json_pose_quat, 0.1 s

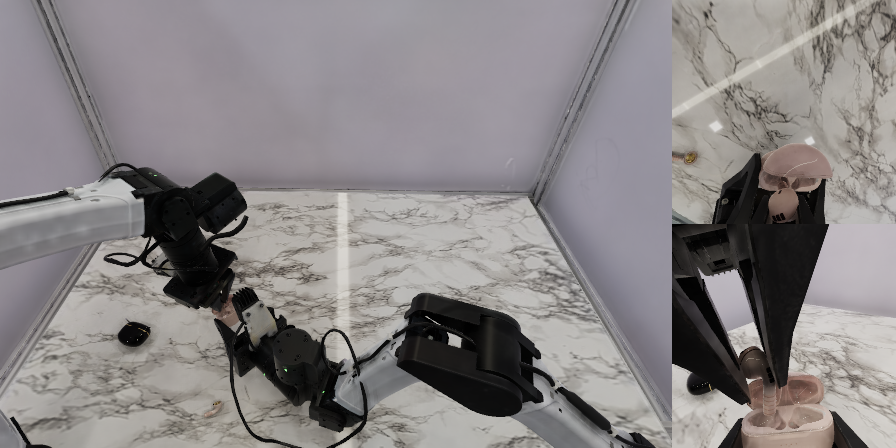R 265 167 88, 69 73 1, 73 -69 -4, 49. L 263 183 132, 12 -11 -99, 88 -44 16, 15. Camera -158 -6 673, 75 -1 -66, 0 -100 2
{"right": {"position": [0.265, 0.167, 0.088], "rotation": [0.292, -0.652, -0.266, -0.647], "gripper": 0.049}, "left": {"position": [0.263, 0.183, 0.132], "rotation": [0.078, 0.849, 0.521, 0.024], "gripper": 0.015}}

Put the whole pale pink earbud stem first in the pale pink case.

{"right": {"gripper": 0.038}, "left": {"position": [0.265, 0.184, 0.131], "rotation": [0.080, 0.849, 0.522, 0.020], "gripper": 0.014}}
